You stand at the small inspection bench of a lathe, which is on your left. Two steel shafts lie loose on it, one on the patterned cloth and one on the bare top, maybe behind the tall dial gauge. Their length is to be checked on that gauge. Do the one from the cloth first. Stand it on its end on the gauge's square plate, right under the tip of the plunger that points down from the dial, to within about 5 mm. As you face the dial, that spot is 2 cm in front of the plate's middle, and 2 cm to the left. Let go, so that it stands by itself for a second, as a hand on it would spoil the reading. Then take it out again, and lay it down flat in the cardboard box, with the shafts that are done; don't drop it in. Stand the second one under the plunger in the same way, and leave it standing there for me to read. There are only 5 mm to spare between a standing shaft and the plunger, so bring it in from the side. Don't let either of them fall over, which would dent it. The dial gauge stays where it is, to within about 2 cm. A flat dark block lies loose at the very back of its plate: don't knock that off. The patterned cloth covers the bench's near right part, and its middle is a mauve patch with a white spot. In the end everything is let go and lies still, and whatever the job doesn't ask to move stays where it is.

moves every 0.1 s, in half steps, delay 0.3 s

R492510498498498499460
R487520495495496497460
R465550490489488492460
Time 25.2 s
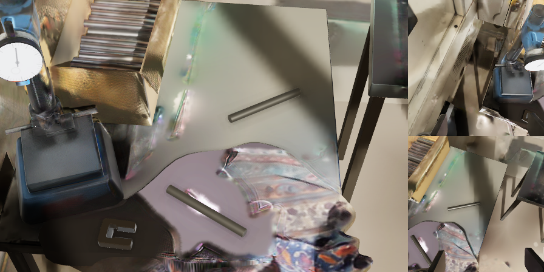C551 R555616395487590542596500529087 L414613353488588546596498529088

R448578483483484489490
R424614477476476482463
R404642470470470476479
R391662465466464475491
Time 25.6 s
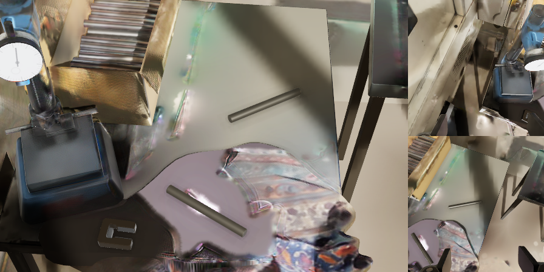C551 R553618394487591541595499531068 L414613353488588546596498529088

R384674462463462473491
R381682460461460472500
R379684459461460472500
R377684458461458472500
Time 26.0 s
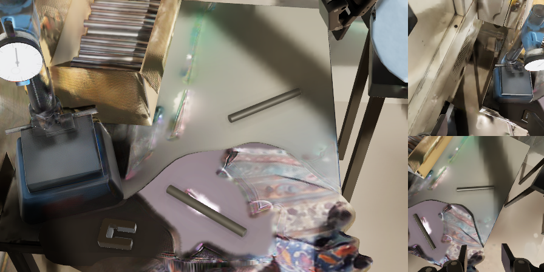C551 R541636391492596527590495544039 L414613353488588546596498529088

R377684458461458472500
R377684458459458471500
R377686458459458471500
R383680459461460472500
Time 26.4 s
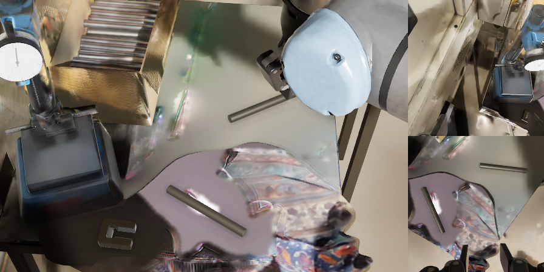C551 R528655387500599512582494557039 L414613353488588546596498529088

R387674461463462473500
R399650468468466476500
R411632472472472480500
R432600479479478484500
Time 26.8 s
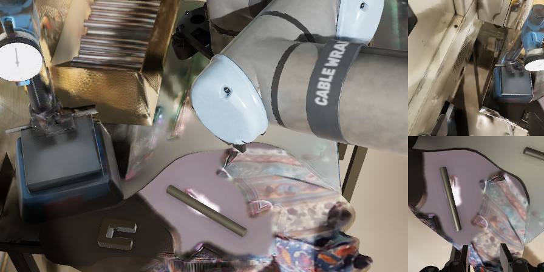C551 R513678382511599496570495572039 L414613353488588546596498529088

R448576483483484489500
R467548489490490492500
R479528493495494497500
R488514498
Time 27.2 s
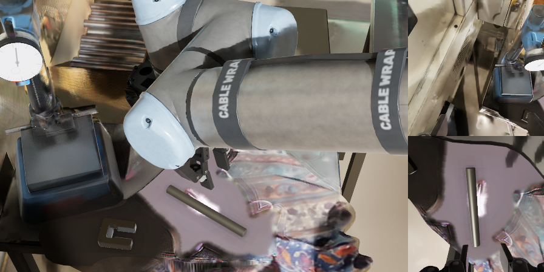C551 R503694379521597486560499580039 L414613353488588546596498529088

R492506498
R496502500
R496500500
hold
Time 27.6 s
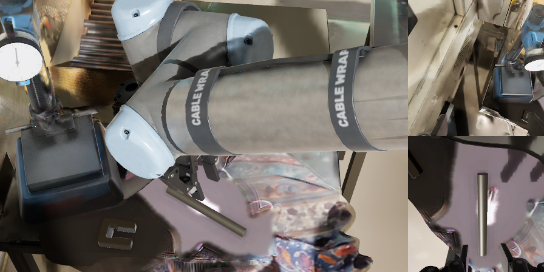C551 R500698378524596483557500582039 L414613353488588546596498529088

hold
hold
hold
hold
hold
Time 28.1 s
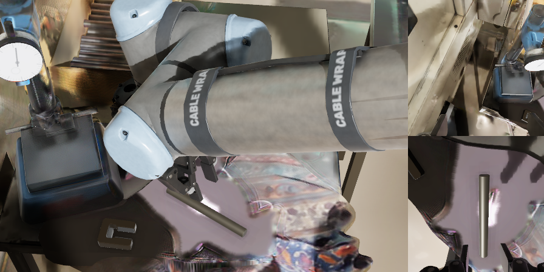C551 R499699378524596483557500582039 L414613353488588546596498529088

R498514504
R496526507
R489554512
R486578517498498499500
R490588515
R491590513
R496574507
R500560504
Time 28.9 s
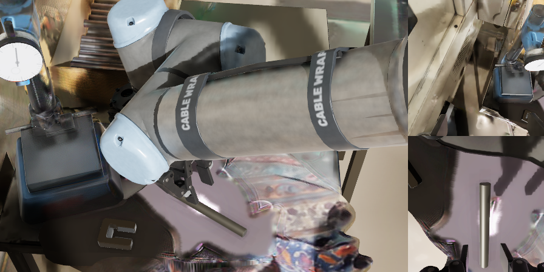C551 R497704379524596483557500582039 L414613353488588546596498529088

R504540502
R504524502
R504514500
R504508500
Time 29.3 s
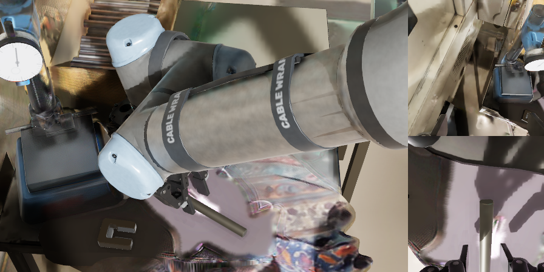C551 R496713380524596483556501583039 L414613353488588546596498529088

R504504500
R504502500
R503502499
hold
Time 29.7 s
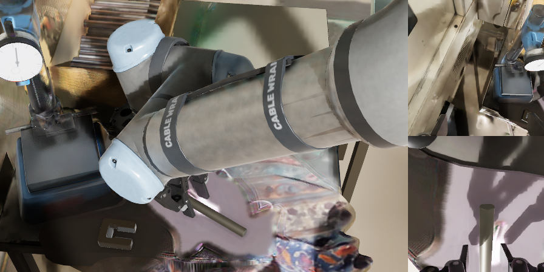C551 R496715380524596483556501583039 L414613353488588546596498529088

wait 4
R500500500502500501461
R500500500502500501461
R500500500502500501461
hold
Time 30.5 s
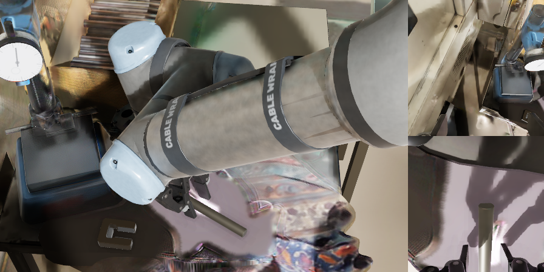C551 R497715380524595483556501583039 L414613353488588546596498529088

R498498499500500500473
R500498500500500500486
R500498500500500500486
R500498500500500500486
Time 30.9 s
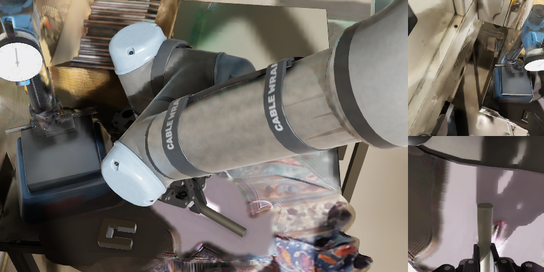C551 R497715380524596484556500583014 L414613353488588546596498529088

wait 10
R500488500
R500476500
R500438500
R497406501
R475372504508496518490
R453348506516494534490
R424358509526490557490
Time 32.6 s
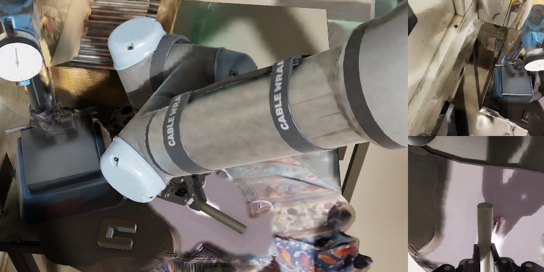C551 R497712380524596484556500583014 L414613353488588546596498529088

R401372510533486573490
R387392511538484585490
R380402512541484591490
R375408511542484594490
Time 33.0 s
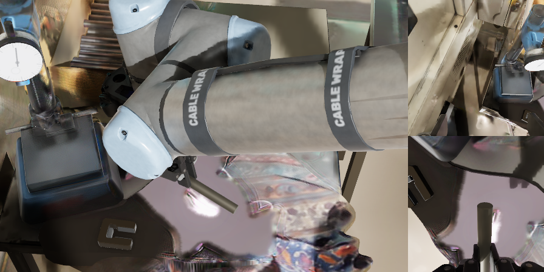C551 R491696381512599490554502584014 L414613353488588546596498529088

R375412511542484594490
R384422512540484590490
R391432511538484585490
R407448511534486576490
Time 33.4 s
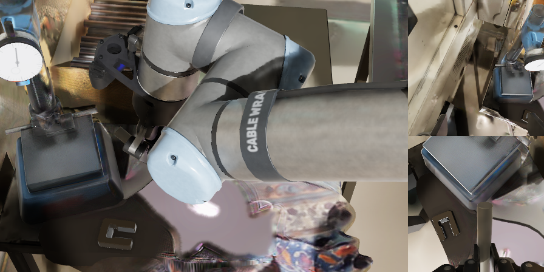C551 R475683383471595508546507588014 L414613353488588546596498529088

R421464511531486567490
R433476509529488559490
R442486509527488556490
R449492511525490550490
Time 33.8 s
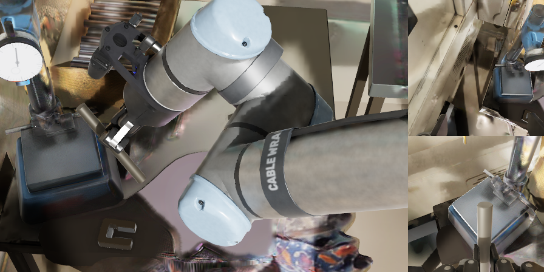C551 R463675385442580518539508592014 L414613353488588546596498529088

R455496512524492547490
R457500513522492546490
R459502512522492544490
R462504511520492543490
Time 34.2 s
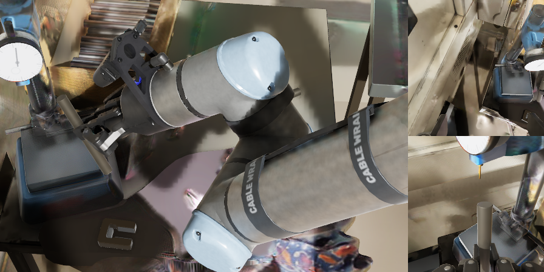C551 R454673387422559523532505595014 L414613353488588546596498529088

R465506510519492540490
R470504509516494534490
R477504508513496526490
R486504504509496516490
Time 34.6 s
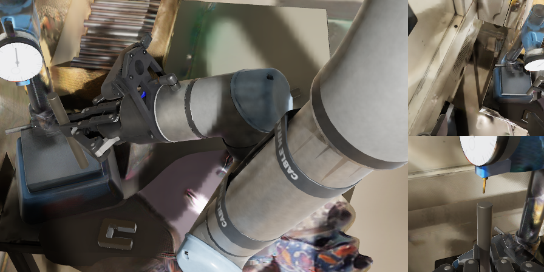C551 R449673388413543525529503596014 L414613353488588546596498529088

R492504502506498510490
R497502501
hold
hold
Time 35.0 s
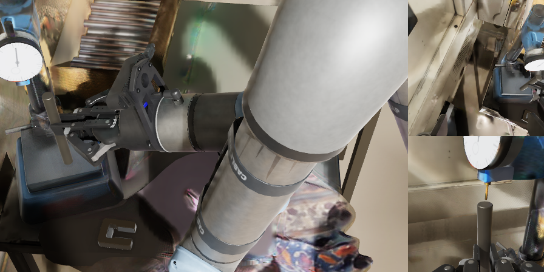C551 R446673389408531525527500596014 L414613353488588546596498529088

hold
hold
hold
hold
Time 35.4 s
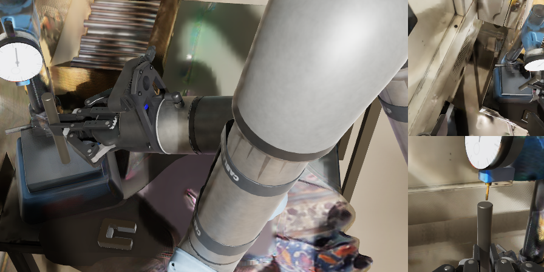C551 R445673389408529525526500597014 L414613353488588546596498529088

hold
R498508504
R497514505
R491518509
R487520511
R480516512
R475512512
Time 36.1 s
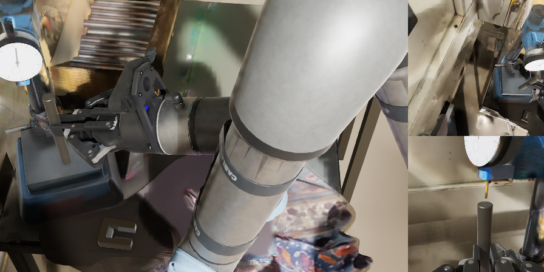C551 R445674390408530525526500597014 L414613353488588546596498529088

R472506510
R469504510
R468502508
R471502507
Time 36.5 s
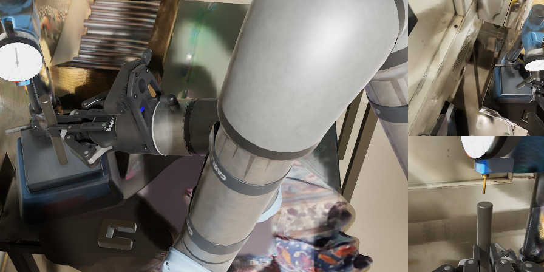C551 R443676391408529525526500597014 L414613353488588546596498529088

R477500505
R482500504
R487502502
R490504501
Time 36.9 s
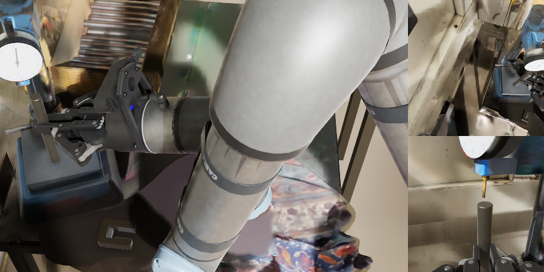C551 R440676392408529525526500597014 L414613353488588546596498529088

R496506500
R496508500
R498506499
R498504499
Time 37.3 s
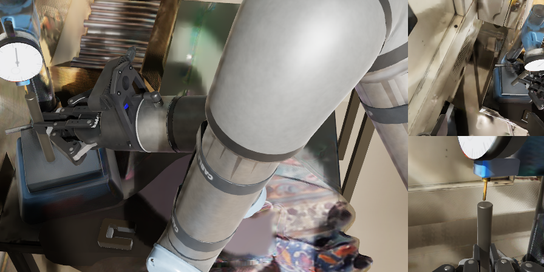C551 R438677392408529525526500597014 L414613353488588546596498529088

hold
hold
hold
R498502499498500499525
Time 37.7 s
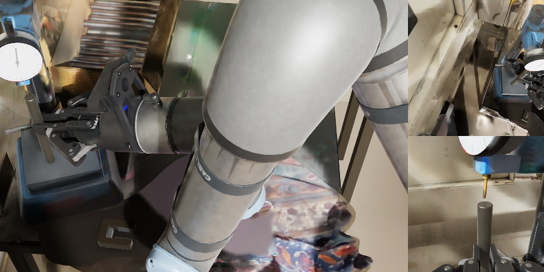C551 R438677392408529525526500597014 L414613353488588546596498529088

R498502499498500499525
R500502500498500499525
R500502500500500500525
R500498500500500500518
